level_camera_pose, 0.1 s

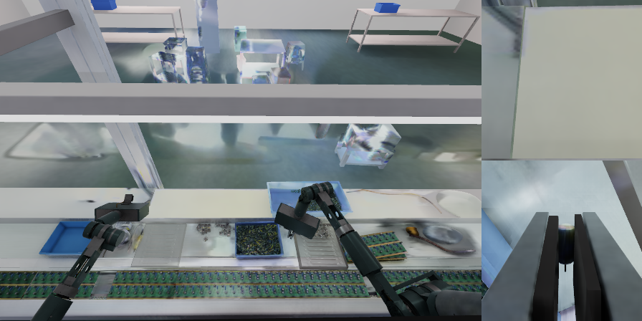R 216 825 402, 0 100 1, 88 1 -47, 4. L -424 741 495, -3 66 75, 100 3 1, 80. Base. Camera 893, 1 70 71, 100 -1 0
R554706351500600501588501453004 L394685374497566575600503501080 B500500500

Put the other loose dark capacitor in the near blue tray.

R553707350500600500588500453000
